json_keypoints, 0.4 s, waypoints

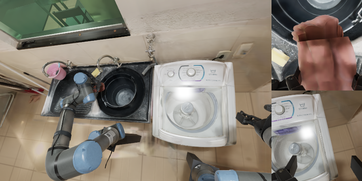R 369 -434 437, 50 2 -87, 0 -100 -2, 87. L 366 562 209, 6 35 -94, -98 -16 -12, 72. Camera 192 -156 1120, 23 35 -91, 30 -91 -28
{"right": {"points": [309.2, -436.1, 541.3, 369.2, -380.1, 438.7, 369.2, -487.1, 436.2]}, "left": {"points": [357.9, 520.8, 321.5, 320.6, 555.1, 203.5, 410.5, 569.4, 214.9]}}

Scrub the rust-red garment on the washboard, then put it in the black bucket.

{"right": {"points": [309.0, -436.2, 541.6, 369.1, -379.8, 439.1, 369.2, -487.4, 436.5]}, "left": {"points": [286.9, 738.6, 226.4, 236.5, 773.2, 119.9, 287.3, 784.0, 112.3]}}
